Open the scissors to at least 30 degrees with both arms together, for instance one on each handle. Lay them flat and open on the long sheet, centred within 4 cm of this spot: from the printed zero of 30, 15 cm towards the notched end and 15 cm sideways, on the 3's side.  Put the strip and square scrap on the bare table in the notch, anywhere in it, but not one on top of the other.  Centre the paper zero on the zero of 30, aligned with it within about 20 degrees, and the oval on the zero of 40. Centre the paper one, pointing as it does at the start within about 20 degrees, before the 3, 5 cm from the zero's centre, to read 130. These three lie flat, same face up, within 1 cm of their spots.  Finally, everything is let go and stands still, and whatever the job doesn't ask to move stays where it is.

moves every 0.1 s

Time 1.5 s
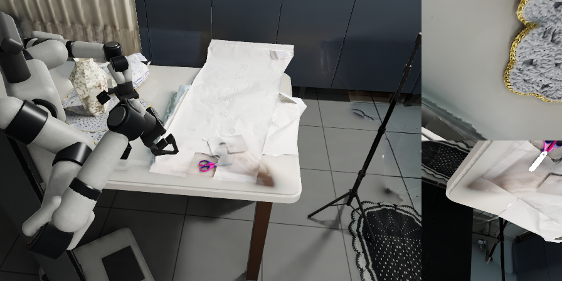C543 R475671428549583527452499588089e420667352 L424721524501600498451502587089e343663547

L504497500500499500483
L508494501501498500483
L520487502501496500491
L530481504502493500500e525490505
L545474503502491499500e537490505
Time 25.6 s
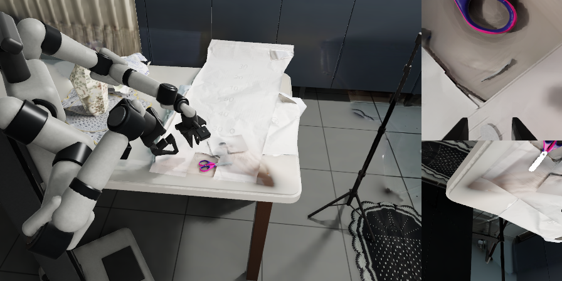C543 R475671428549583527452499588089e420667352 L488736494514598486420503440024e404669525

L494501500492471498500e489536492
L494503499494477499500
L493501499494484495500
L494498501493488490500
L486503509492485485500
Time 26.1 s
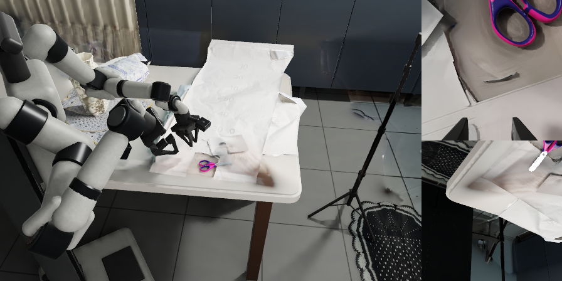C543 R475671428549583527452499588089e420667352 L487734494532593482445502416024e395686521

L479509517491481483500
L477513512491483484500
L481513507492487486500
L490512503495493492500
L498512503498497497500
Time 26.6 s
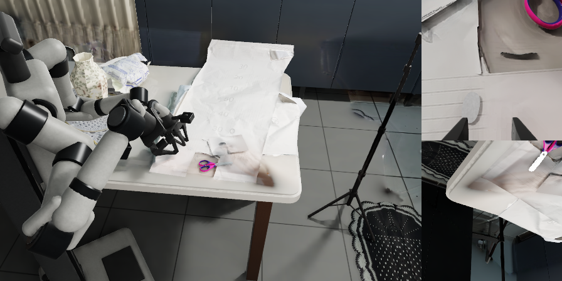C543 R475671428549583527452499588089e420667352 L480739499556580481466501406024e373706512

L502506503
L501502504
hold
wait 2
L503501501500502500500
L505502502500504500500
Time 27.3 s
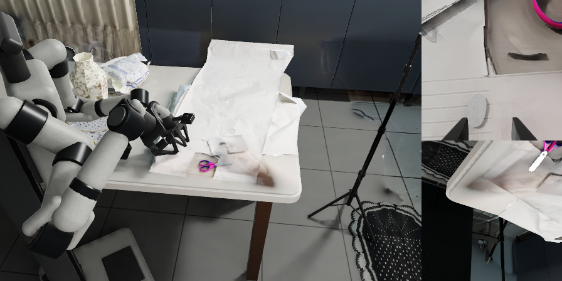C543 R475671428549583527452499588089e420667352 L481741500557580481466502406024e373706512

L507506504500507501500
L509507505500509500500
L505511505501506501500
L501511503
L500508500
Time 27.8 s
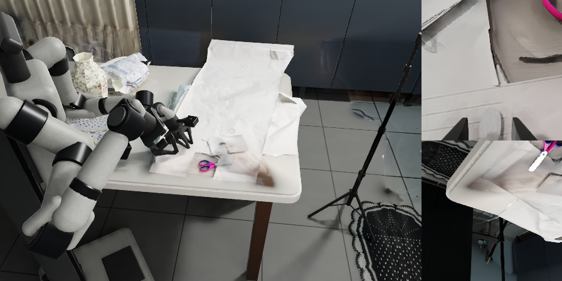C543 R475671428549583527452499588089e420667352 L484745501555580477458503409024e374704515

L500507500
L499507500
L498507499
L498505499
L498502500
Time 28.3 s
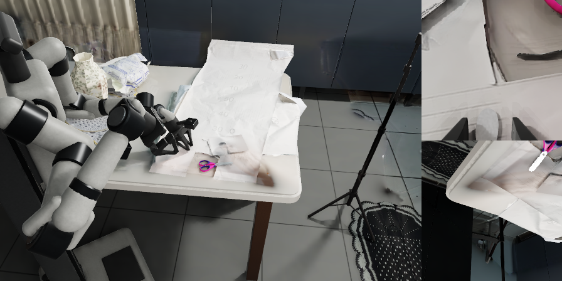C543 R475671428549583527452499588089e420667352 L484747501555580476457503410024e374704515

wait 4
L498503499
L498504499
L498504499
L498504499
L498503499
L498503500
L498503500
L498503500
L498503500
L498503500
L498504499499500501475
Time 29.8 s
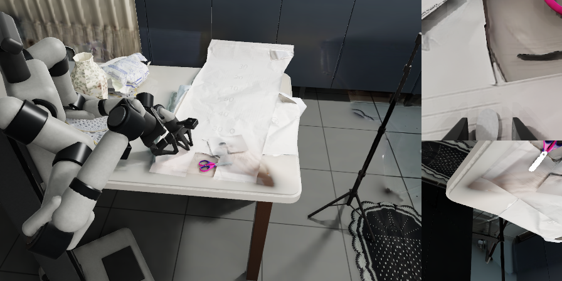C543 R475671428549583527452499588089e420667352 L484747501555580476457502410019e374704514

L498503499499500500475
L498504501500500500488
L498503501500500501490
L498503501501500501490
L498503501501500501490
L499503502
L499503502
L499503502
L499503502
L499502502
L499502502
L499503502
L499503502
L499498502
L499493502
